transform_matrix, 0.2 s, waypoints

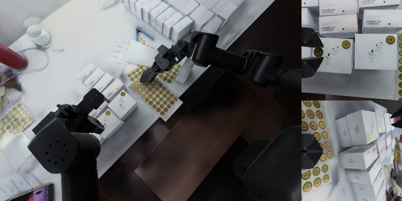R 556 49 23, 18 83 -53, 97 -25 -6, 0. L 515 340 139, 1 0 -100, -100 -6 -1, 20. Camera 341 207 763, 15 -15 -98, -70 -71 0
right matrix: 0.181 0.966 0.183 0.556 0.501 -0.250 0.828 0.049 0.846 -0.058 -0.529 0.023; gripper: 0.000
left matrix: 0.057 -0.998 0.012 0.515 -0.998 -0.057 -0.001 0.340 0.001 -0.012 -1.000 0.139; gripper: 0.020

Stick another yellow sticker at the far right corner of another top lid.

right matrix: 0.179 0.967 0.183 0.556 0.501 -0.250 0.829 0.049 0.847 -0.056 -0.528 0.024
left matrix: 0.093 -0.996 0.002 0.538 -0.996 -0.093 0.002 0.383 -0.001 -0.002 -1.000 0.134; gripper: 0.015
